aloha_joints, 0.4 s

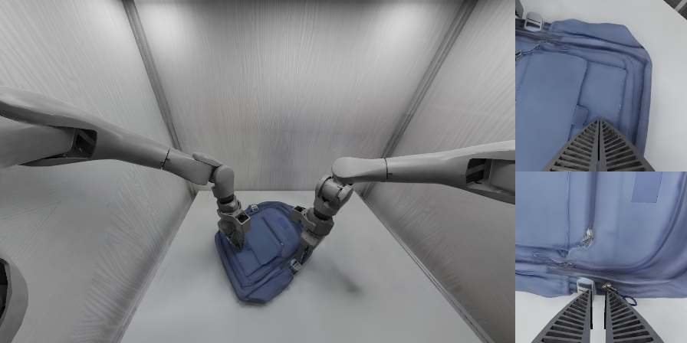R joints 40 -57 -113 -117 128 -59 -35, 340 -152 64, -8 13 -99, 63 -76 -15, 18. L joints -57 42 134 -116 -22 12 -51, 372 99 87, -15 -14 -98, -70 72 1, 0. Base. Camera 44 26 675, 84 0 -55, -1 -100 0
[-0.997, 0.734, 2.330, -2.017, -0.381, 0.209, -0.897, 0.00, 0.705, -1.000, -1.977, -2.040, 2.226, -1.038, -0.619, 0.15, 0.000, 0.000, 0.000]

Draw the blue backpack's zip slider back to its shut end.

[-0.988, 0.731, 2.335, -2.009, -0.376, 0.204, -0.897, 0.00, 0.702, -0.954, -1.983, -2.040, 2.278, -1.001, -0.656, 0.15, 0.000, 0.000, 0.000]
